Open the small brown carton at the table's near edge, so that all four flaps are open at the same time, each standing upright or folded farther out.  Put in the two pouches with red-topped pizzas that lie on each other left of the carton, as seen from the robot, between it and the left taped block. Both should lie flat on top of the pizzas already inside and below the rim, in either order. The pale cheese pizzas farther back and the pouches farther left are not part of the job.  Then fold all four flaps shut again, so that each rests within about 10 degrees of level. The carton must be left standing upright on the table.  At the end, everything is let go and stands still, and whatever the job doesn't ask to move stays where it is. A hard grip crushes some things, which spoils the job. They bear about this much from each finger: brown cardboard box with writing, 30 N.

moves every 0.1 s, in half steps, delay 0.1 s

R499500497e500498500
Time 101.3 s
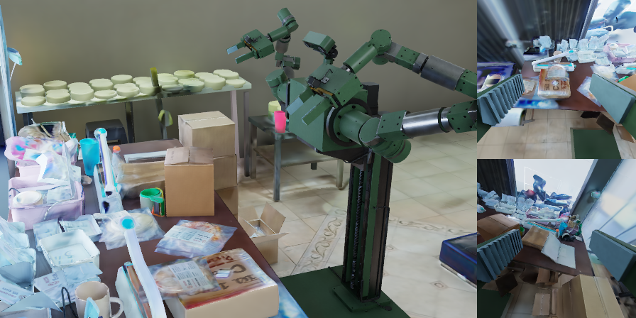C520 R492594819412537470458472586086e551614908 L535592582425560473465498594086e655579563

R497500490503496497500e501488498
R493502485507492492500e503476497
R487504476510490489500e502464494
R483502470513488488500e501452492
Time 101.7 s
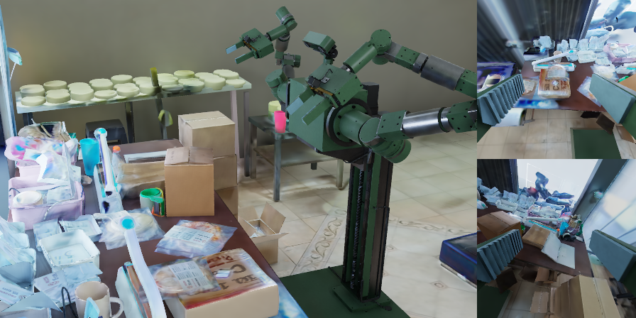C520 R491594817414540468455469584086e551610907 L535592582425560473465498594086e655579563

R479506463514486486500e498442489
R474508454516484485500e493434485
R470510449518480481500e487424478
R465514445518478481500e477420475
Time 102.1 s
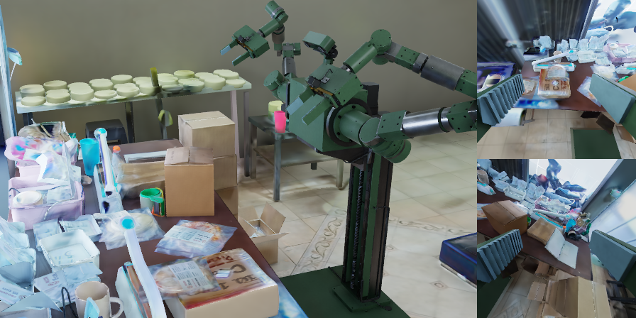C520 R486595808422552464442464573086e550598904 L535592582425560473465498594086e655579563

R459520438518478481500e467416469
R454526432518476479500e456414463
R449534428516474478500e444416456
R446542425515472478500e430422451
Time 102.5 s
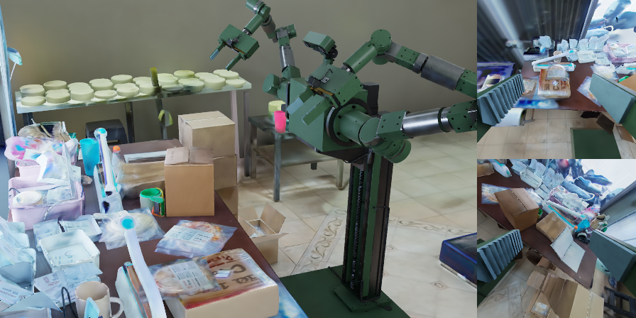C520 R477599795438567460425464556086e543580897 L535592582425560473465498594086e655579563

R445552423515472478500e420428445
R442562419513472477500e407436439
R445572418508472477500e402450437
R446584419508474477500e394462434
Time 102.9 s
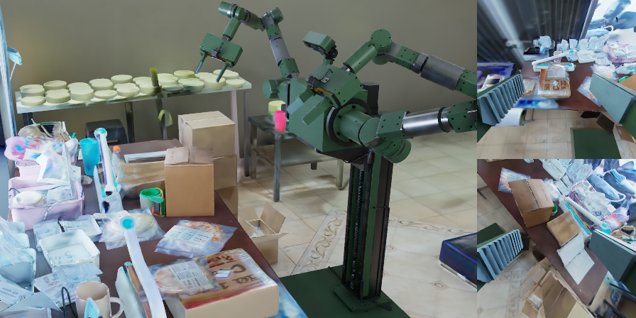C520 R466609778458579456410472534086e526566885 L535592582425560473465498594086e655579563

R452586421506474479500e393476431
R460594424503476480500e392490433
R464598429502478482500e396504435
R469600433502480484500e399514438
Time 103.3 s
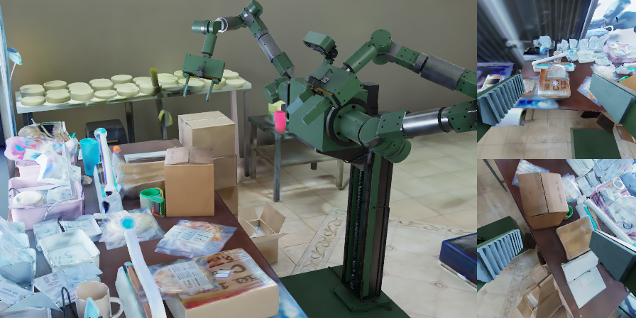C520 R456627761479586453402484514086e504561871 L535592582425560473465498594086e655579563

R477600441500482483500e407522441
R483592447499484485500e419528447
R489586454498488487500e428532453
R493574461498490489500e442532462
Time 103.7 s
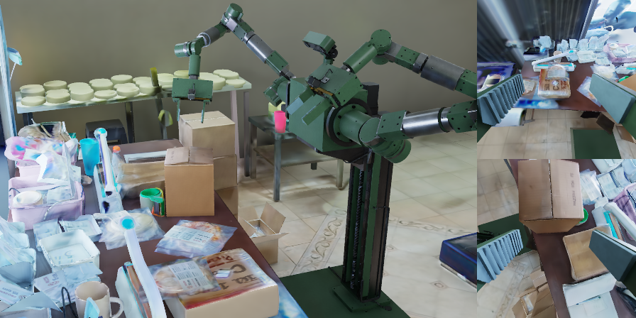C520 R452647748494587451400494500086e485565859 L535592582425560473465498594086e655579563

R496562471499492491500e453528470
R497546480498494493500e468522478
R498528489e481514489
R499512496e493506495
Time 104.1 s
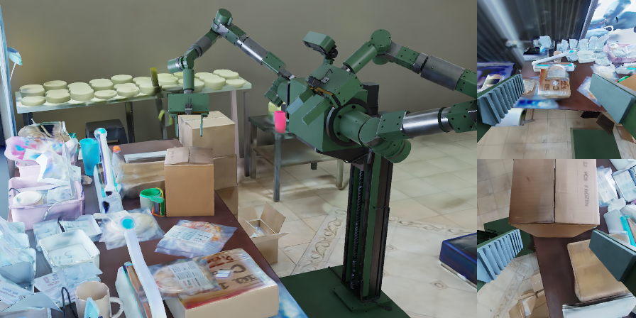C520 R451657742502586450400499494086e477570853 L535592582425560473465498594086e655579563

R498504499
hold
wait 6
R501510498500500500460
R502520494500500500460
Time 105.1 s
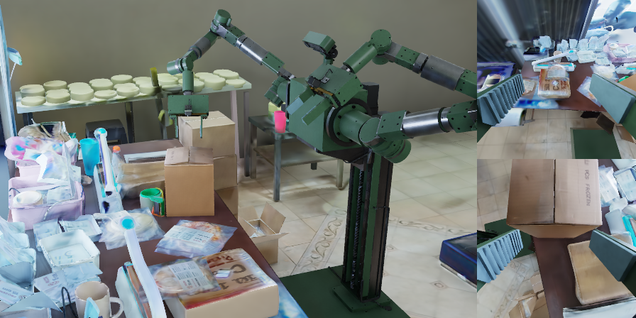C520 R451659742503586449400499494078e475571853 L535592582425560473465498594086e655579563

R502522494500500500460
R502522494500500500460
R502524494500500500472
R502524494500500500490
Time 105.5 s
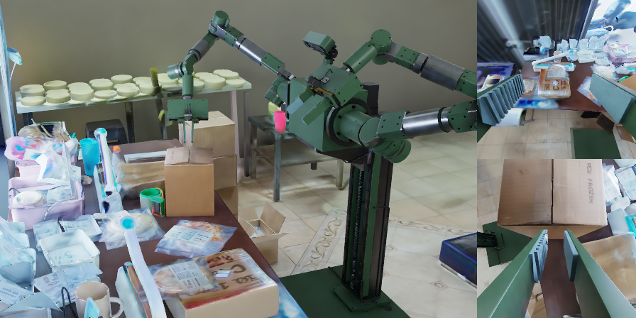C520 R451663740502586449400499494017e474572851 L535592582425560473465498594086e655579563

R502522494
R502522494
R501522496
R502524494
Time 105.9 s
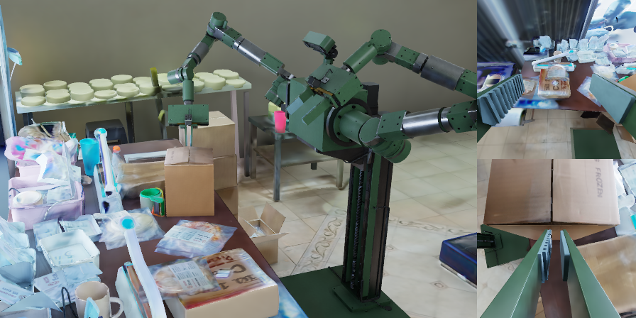C520 R451668739502586449400499494011e472573849 L535592582425560473465498594086e655579563

R503514492
R503504491
R502498490
R499494491
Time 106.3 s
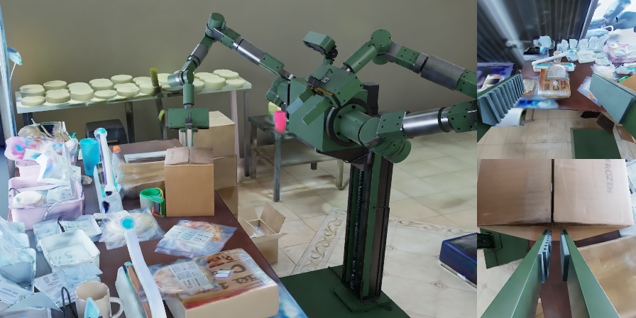C520 R451670738502586449400499494011e470573847 L535592582425560473465498594086e655579563

R499492491
R502490490
R502490490
R502490490
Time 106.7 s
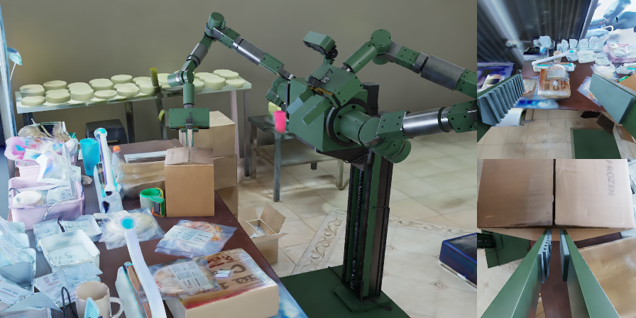C520 R452670736503587450400500494011e470573845 L535592582425560473465498594086e655579563

R501490492
R501488492
R500484494500500500507
R499480497500500500507
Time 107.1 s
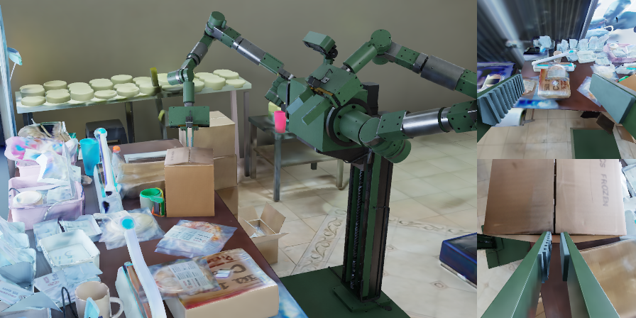C520 R452667735503587450400500494013e471571844 L535592582425560473465498594086e655579563

R499478497500500500513
R499476497500500500511
R501476498500500500518
R501478498500500500515
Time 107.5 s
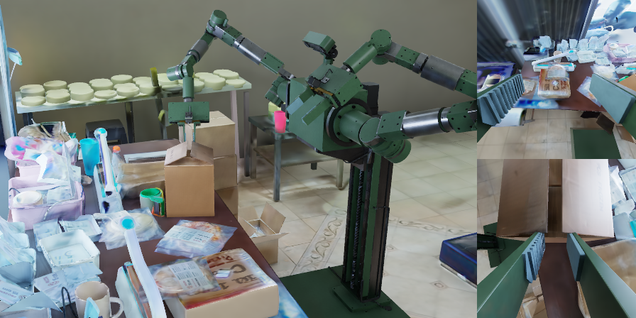C520 R452663734503587450400500494034e472570845 L535592582425560473465498594086e655579563

R499480497498500499518
R499482497498500499514
R501482498500500500518
R501484496500500500515
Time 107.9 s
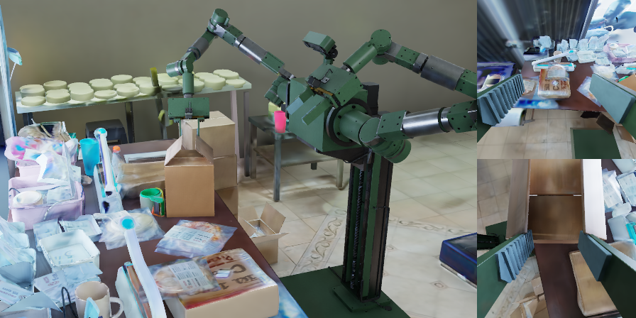C520 R452659734504587450400501494062e473569845 L535592582425560473465498594086e655579563

R499488496500500500518
R499492496500500500514
R502490490
R501486485
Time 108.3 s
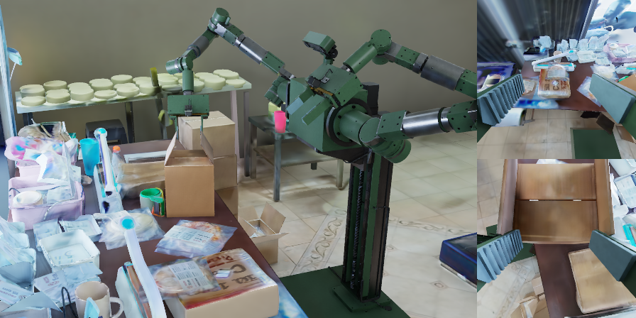C520 R452656733503586450400500494086e473568845 L535592582425560473465498594086e655579563

R501492492
hold
hold
hold
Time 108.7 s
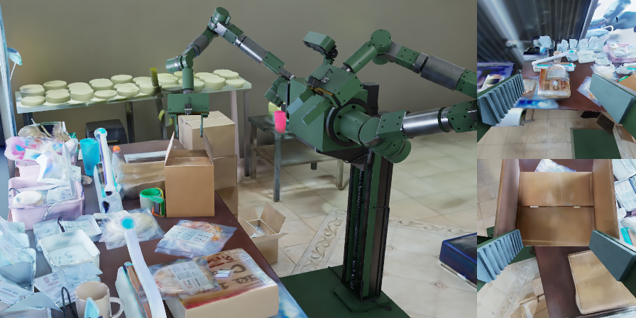C520 R452654731503586449400500494086e473567843 L535592582425560473465498594086e655579563

R489504494
R478508490
R476508489501500503500
R480508491
R479510494
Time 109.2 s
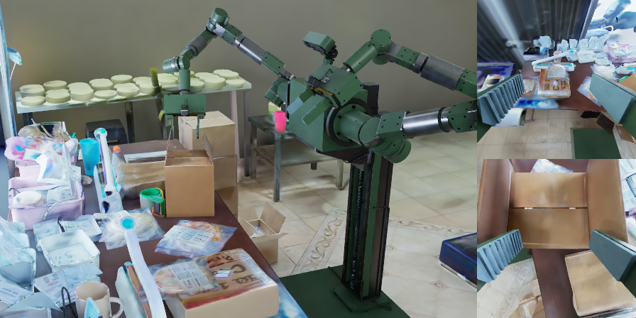C520 R448655729502586450400500495086e472568841 L535592582425560473465498594086e655579563

R475510497
R475510497
R475512497
R477512500
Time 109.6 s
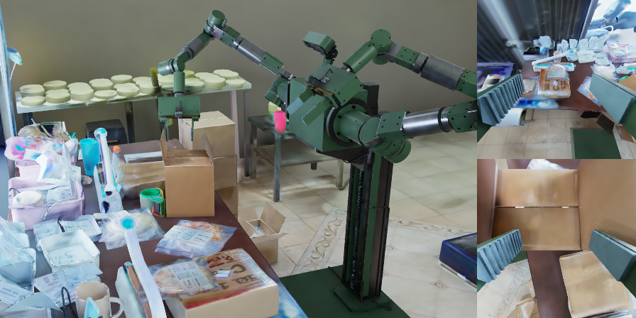C520 R443657729502586450400499495086e469570839 L535592582425560473465498594086e655579563

R477510500
R484508498
R506502500
R523498502
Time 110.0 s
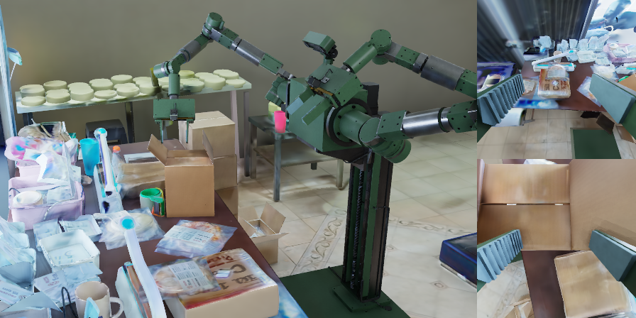C520 R439659728502586450400499495086e468572838 L535592582425560473465498594086e655579563

R527498501
R527496501
R527496501
R525496501
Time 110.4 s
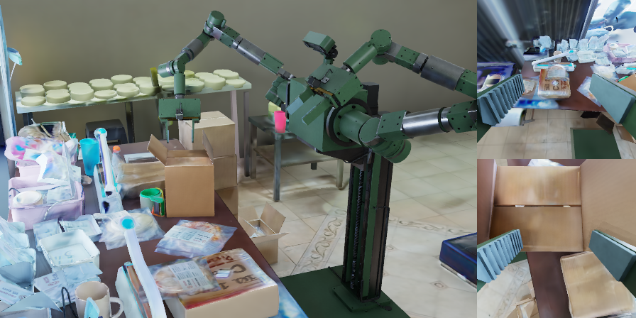C520 R445658728503586450400500494086e469570839 L535592582425560473465498594086e655579563

R523496502
R523496502
R525496501
R527498501
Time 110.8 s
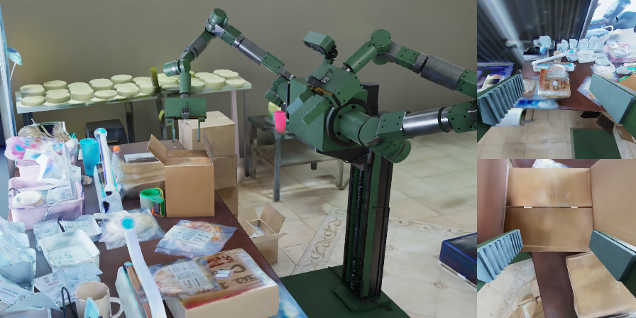C520 R450658728503586450400500494086e471568840 L535592582425560473465498594086e655579563

R527498501
R527496501
R527496501
R523496502
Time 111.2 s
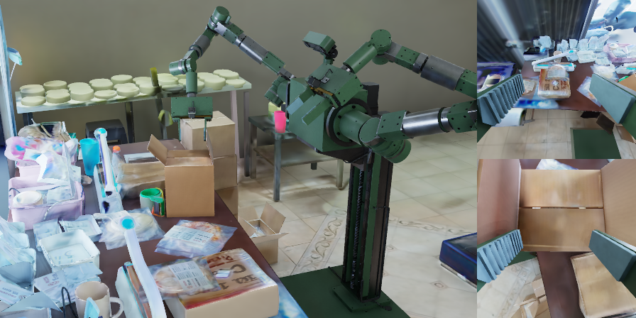C520 R456657729502586450400500494086e473566841 L535592582425560473465498594086e655579563

R523502502
R525508501
R525510501
R525510503
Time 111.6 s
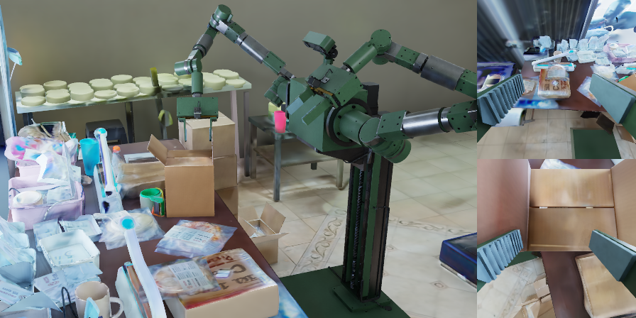C520 R461658729502586449400500495086e475564841 L535592582425560473465498594086e655579563

R525510503
R525510501
R525510501
R519508501
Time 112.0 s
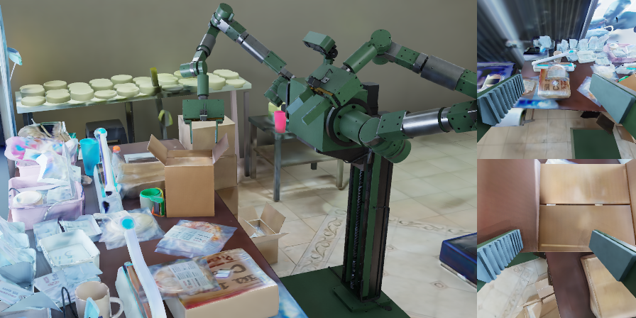C520 R467660729502586449400500495086e476562840 L535592582425560473465498594086e655579563

R500500494504500501460
R484496486508500501460
R482496481509500499460
R483496481509500499469
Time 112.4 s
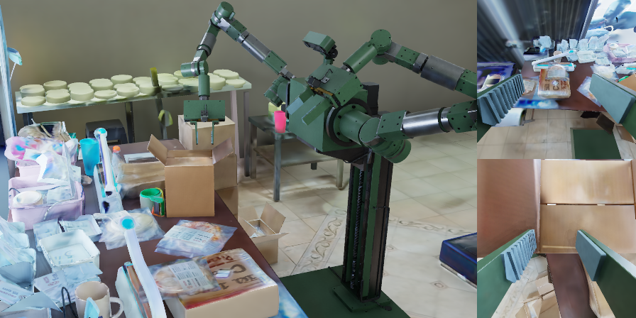C520 R466660728502588453400499495045e477560836 L535592582425560473465498594086e655579563

R485496484508500501482
R485496484510498502494
R483494481510498502500
R482494481508500501500
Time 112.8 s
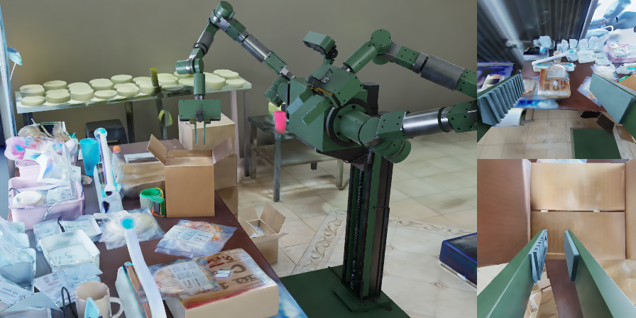C520 R462659724501591459400499495021e476559828 L535592582425560473465498594086e655579563

R483496481511500500500
R485496484508500501500
R489504483510500502479
R491512484513500500479
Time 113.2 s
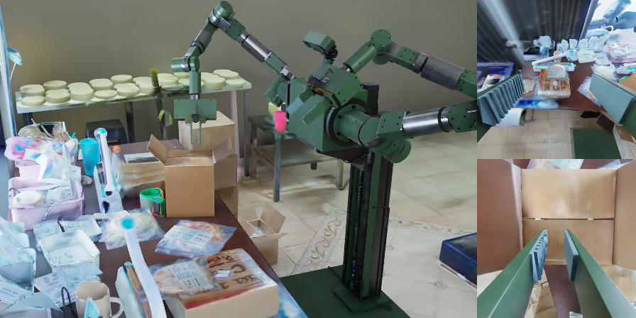C520 R459658720501594466400499495013e475558820 L535592582425560473465498594086e655579563

R492514482513498500495
R494512483511500500500
R495510485510500502500
R496508488508498501500
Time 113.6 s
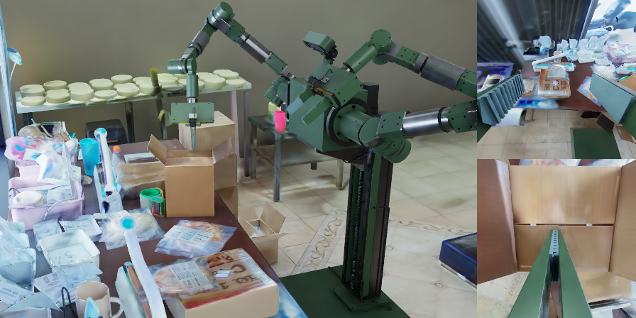C520 R457660717500597474400499494000e474558810 L535592582425560473465498594086e655579563

R497506490506500500500
R496508492506500500500
R495508490506500500500
R497506490506500500500
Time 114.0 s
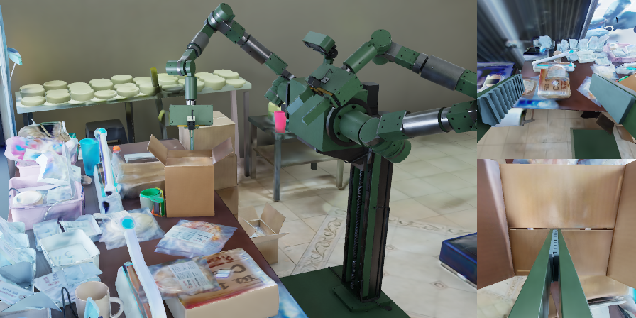C520 R456661715500598479400499494000e474558804 L535592582425560473465498594086e655579563

R496506492506500500500
R496506494
R498506493504500499500
R498504495
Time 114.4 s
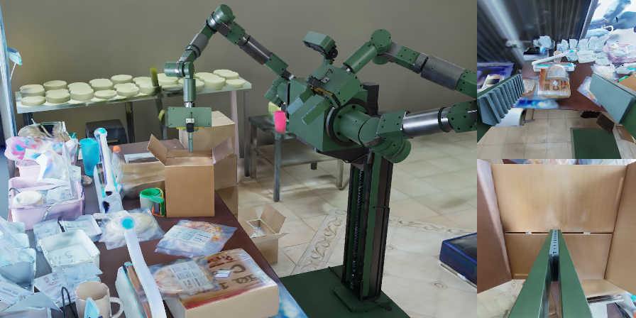C520 R455662713500598483400499494000e474559799 L535592582425560473465498594086e655579563

R498504495504498501500
R498504495504500501500
R499504496504500499500
R499504496
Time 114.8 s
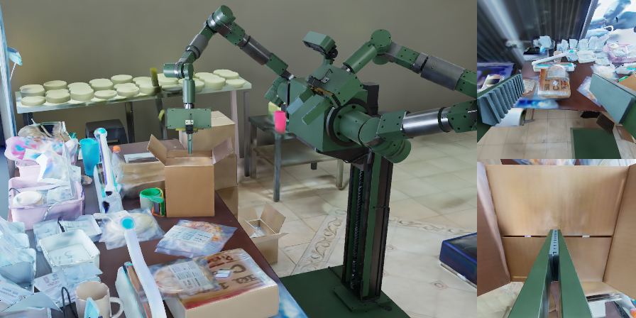C520 R454663712500599485400499494000e474559796 L535592582425560473465498594086e655579563

R498504495504500499500
R498504495
R498504495
R497502497504500501500
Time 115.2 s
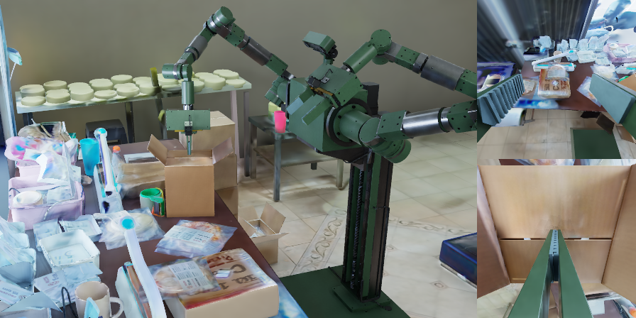C520 R454664711500599488400499495000e474560793 L535592582425560473465498594086e655579563

R499504496
R500504494504498499500
hold
hold
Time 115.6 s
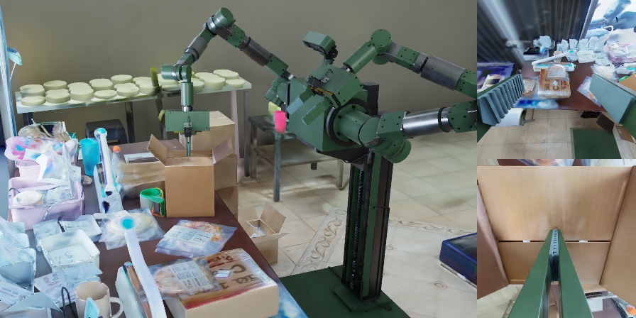C520 R453664710500600491400499494000e474561790 L535592582425560473465498594086e655579563

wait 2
R500504500
R500506500
R500506500
R503506499
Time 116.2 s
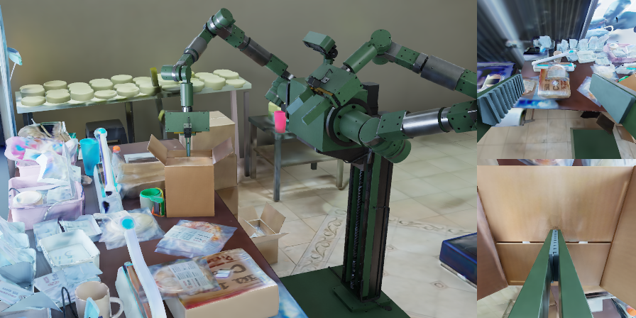C520 R453665710500600491400499494000e474561790 L535592582425560473465498594086e655579563

R503504499
R500504500
R500506500
R501506498
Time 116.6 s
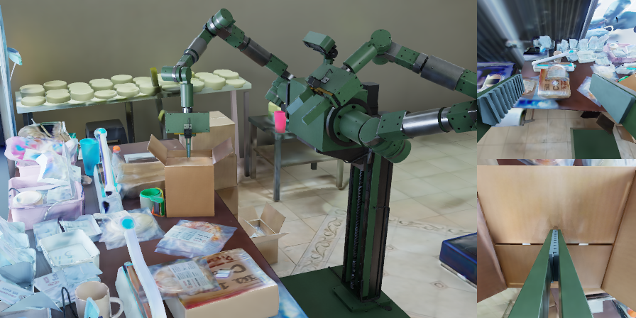C520 R453666709500600490400499494000e474561789 L535592582425560473465498594086e655579563

R503506499
R502504501
R500504500
R501506498
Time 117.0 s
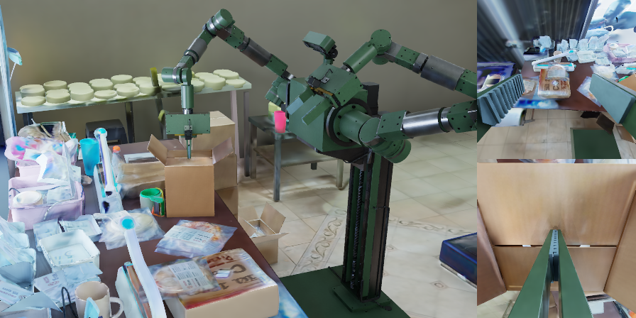C520 R454667709500600490400500494000e474562789 L535592582425560473465498594086e655579563

R501508498
R501508498
R500504500
hold
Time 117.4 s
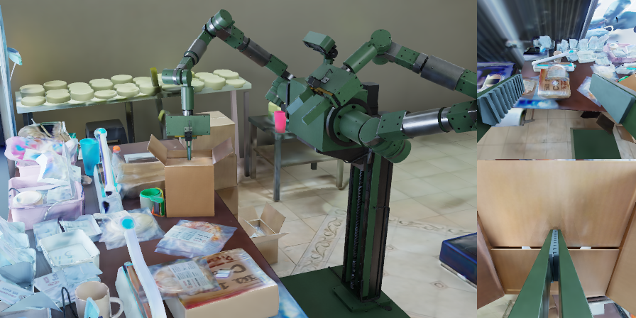C520 R454668709500600490400500494000e473562789 L535592582425560473465498594086e655579563

hold
R500498500
R499496502
R499498502
R503500503
R505502504
R503500510
R500500511
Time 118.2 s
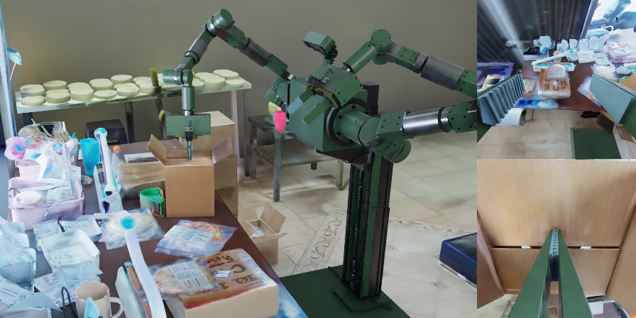C520 R454668709499600490400499494000e474562789 L535592582425560473465498594086e655579563

R499500508
R501500504
R501494504
R501488504
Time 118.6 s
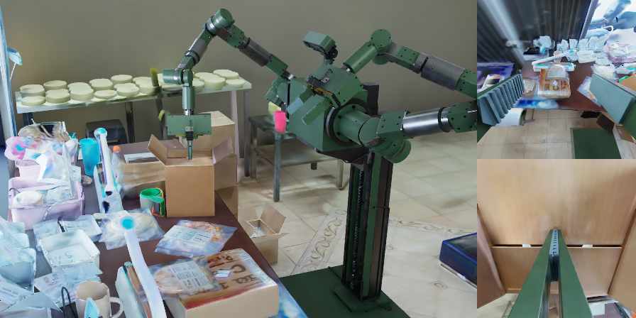C520 R455668710500599490400499494000e474561790 L535592582425560473465498594086e655579563

R501484504511502500500
R499480504519502501500
R499478504525500503500
R500478506527500501500
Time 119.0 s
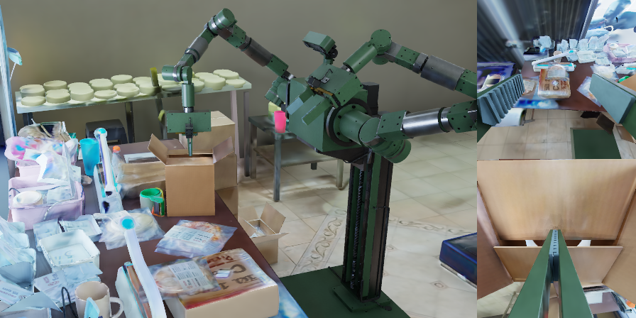C520 R455664712500600500400500495000e476561784 L535592582425560473465498594086e655579563

R503494492532500501500
R501508481533500502500
R502508482521498501500
R503514492521498501500
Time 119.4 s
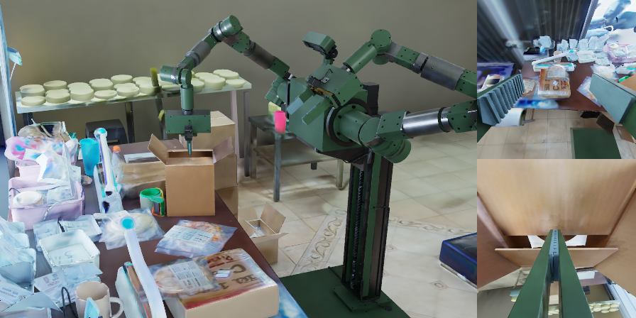C520 R455663711499598522400500495000e480565768 L535592582425560473465498594086e655579563

R502524501533500502500
R501518509529500502500
R505506521521498501500e494532476
R499486525511500500500e486508510
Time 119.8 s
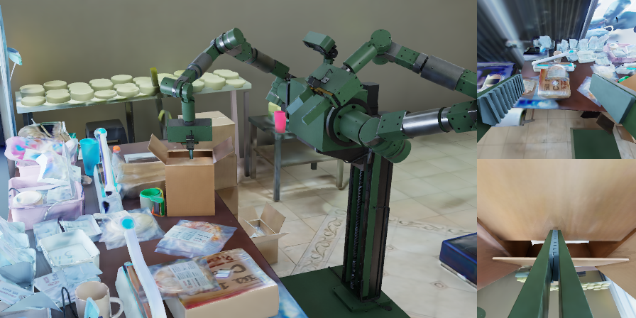C520 R455666712497591541400500494000e482573756 L535592582425560473465498594086e655579563

R498476523
R499468538
R497460550
R496472541
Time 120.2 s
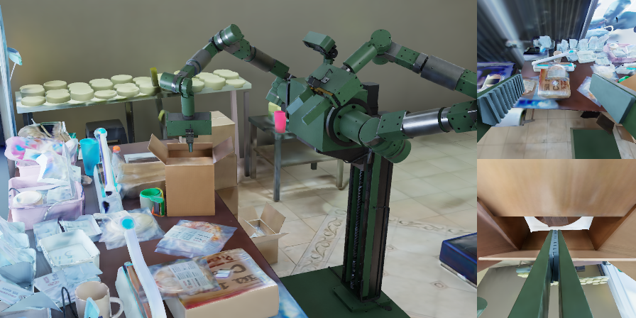C520 R454660719498590544400500495000e481571761 L535592582425560473465498594086e655579563

R497488531e487488536
R499492527e486492533
R497494526
R497494526
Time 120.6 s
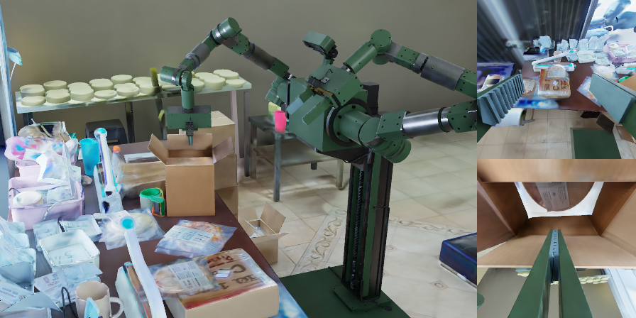C520 R454657726498590543400500495000e479566768 L535592582425560473465498594086e655579563

R499492527
R499498527
R499504527
R497506526
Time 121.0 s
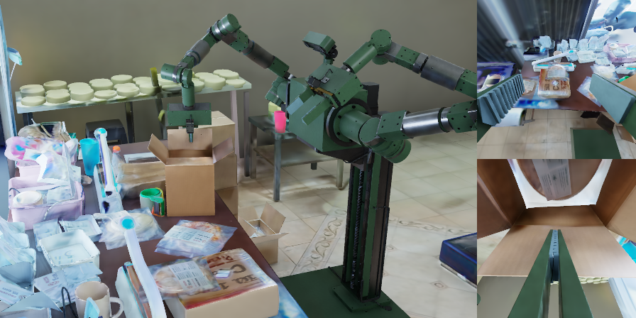C520 R454657732498590543400501494000e478564773 L535592582425560473465498594086e655579563

R497506526
R497506525
R499496504483500500500
R501486485468500499500
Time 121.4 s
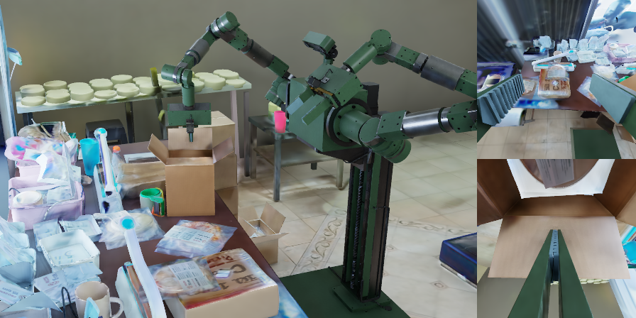C520 R453658737498591541400500494000e477562780 L535592582425560473465498594086e655579563

R501482481465500498500
R501482481463500497500
R500480483463502497500
R499480480465502498500
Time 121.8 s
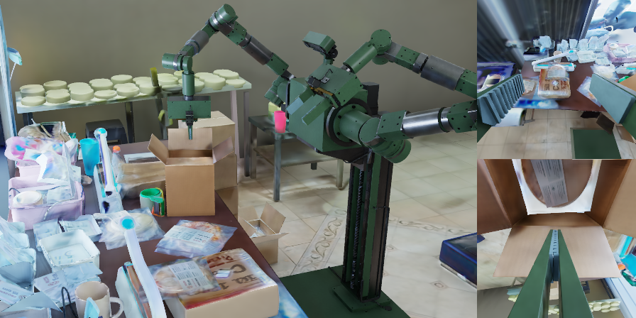C520 R453655733499599516400500494000e476558796 L535592582425560473465498594086e655579563

R499482480464500500500
R501482481462500499500
R500480483463502497500
R498480482465502498500
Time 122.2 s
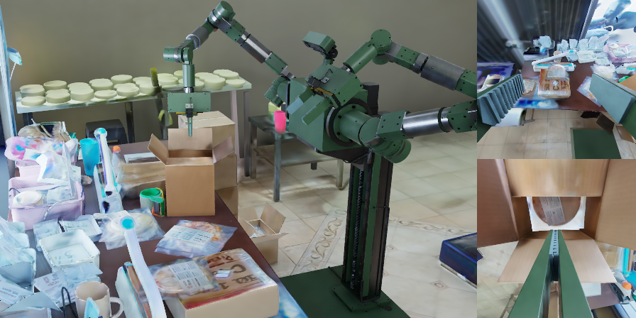C520 R454651728500599488400500495000e474558813 L535592582425560473465498594086e655579563

R497488490481500499500
hold
hold
hold
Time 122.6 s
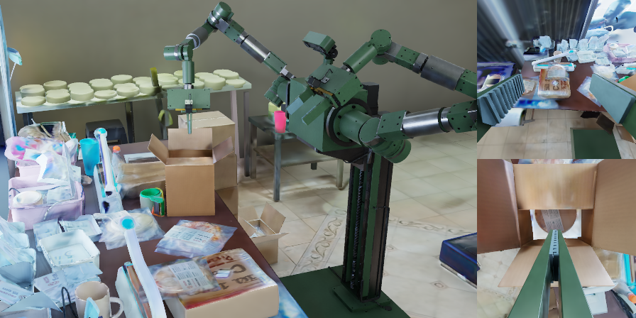C520 R453649727501597476400500495000e473560822 L535592582425560473465498594086e655579563

R502512494494500500500
R502522490490500498500
R501526492490500498500
R499526491489500500500
R499526491489500500500
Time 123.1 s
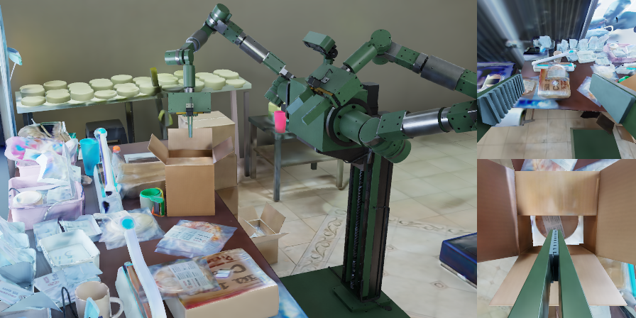C520 R454653724501595468400499494000e472562824 L535592582425560473465498594086e655579563

R501526492490500498500
R501522492490500498500
R501522492490500498500
R501526492490500498500
